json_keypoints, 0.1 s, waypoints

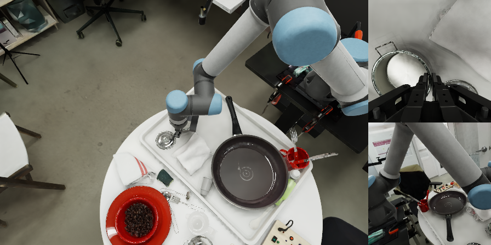R 523 -304 46, -7 -5 -100, 81 58 -8, 7. Camera 795 44 1017, -28 -33 -90, -74 67 -1
{"arm": {"points": [531.2, -297.8, 166.0, 512.5, -311.2, 47.5, 534.0, -295.8, 45.3]}}

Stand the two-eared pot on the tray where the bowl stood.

{"arm": {"points": [531.6, -298.2, 166.2, 496.6, -323.0, 49.3, 550.4, -284.5, 43.8]}}
